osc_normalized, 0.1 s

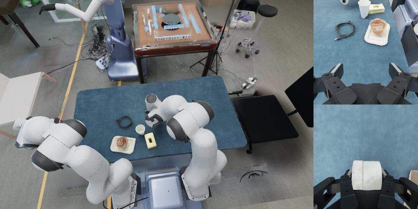R 507 -11 62, 19 -2 -98, 3 -100 2, 44. L 348 547 197, 1 -71 -71, -100 -2 0, 85. Camera -101 -3 1233, 50 -3 -86, -11 -99 -3

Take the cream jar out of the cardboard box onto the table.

[-0.001, 0.002, -0.007, 0.000, 0.000, 0.000, 0.20, 0.000, 0.000, 0.000, 0.000, 0.000, 0.000, -1.00]
